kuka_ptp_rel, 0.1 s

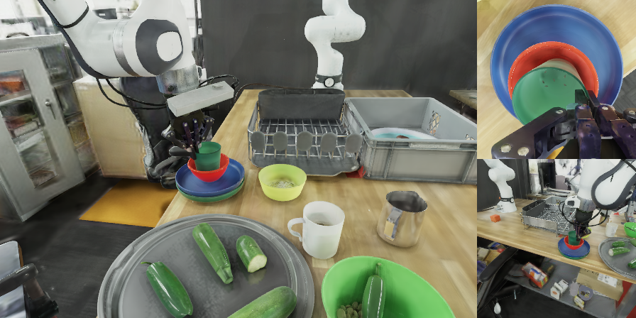R joints 7 31 12 -118 -14 152 -58, 582 201 106, 9 0 -100, -99 6 -9, 5. Camera 291 -353 408, 54 70 -46, 77 -63 -5

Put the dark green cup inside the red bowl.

PTP_REL {A1 0.12, A2 -0.06, A3 -0.12, A4 -0.18, A5 -0.33, A6 0.33, A7 0.40}
GRIP(0.2)
